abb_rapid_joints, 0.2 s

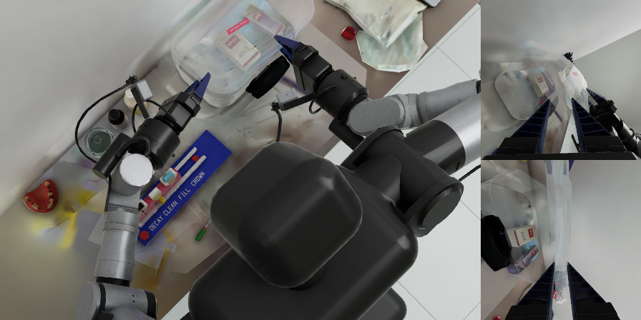R joints 17 -74 35 -130 61 49 -62, 360 -340 202, 95 4 -31, 31 -1 95, 25. L joints -43 22 -47 -76 107 25 101, 420 -167 184, 30 -92 -24, -37 -35 86, 43. Camera 55 67 1439, 14 -13 -98, -69 -72 0
T_ROB_R: MoveAbsJ [17.0,-74.4,35.3,-129.7,60.9,49.5,-62.3], vmax, fine, tool0;
T_ROB_R: g_MoveTo 25.0;
T_ROB_L: MoveAbsJ [-43.0,21.9,-47.5,-75.5,107.3,25.2,100.9], vmax, fine, tool0;
T_ROB_L: g_MoveTo 43.4;

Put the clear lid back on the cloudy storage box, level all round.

T_ROB_R: MoveAbsJ [14.7,-72.9,35.5,-127.6,60.3,48.3,-62.9], vmax, fine, tool0;
T_ROB_R: g_MoveTo 0.0;
T_ROB_L: MoveAbsJ [-43.2,20.2,-45.7,-72.1,108.6,26.8,104.1], vmax, fine, tool0;
T_ROB_L: g_MoveTo 0.0;
